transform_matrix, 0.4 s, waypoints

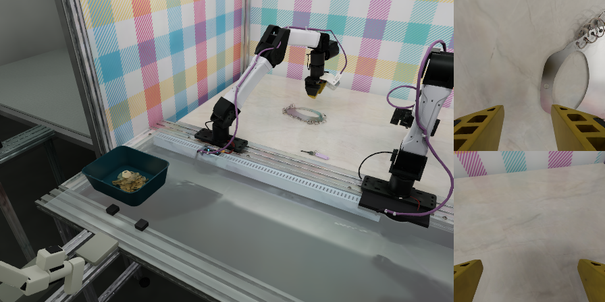R 379 -298 73, 89 8 -45, 4 -99 -10, 94. L 455 90 72, 12 -8 -99, -98 13 -13, 46. Camera -907 -241 661, 72 42 -55, 50 -87 0
right matrix: 0.454 0.038 0.890 0.379 -0.069 -0.995 0.078 -0.298 0.889 -0.096 -0.448 0.073; gripper: 0.094
left matrix: -0.144 -0.982 0.120 0.455 -0.987 0.135 -0.085 0.090 0.067 -0.130 -0.989 0.072; gripper: 0.046

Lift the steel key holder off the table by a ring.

left matrix: -0.261 -0.965 0.016 0.434 -0.965 0.261 0.000 0.093 -0.004 -0.015 -1.000 0.066
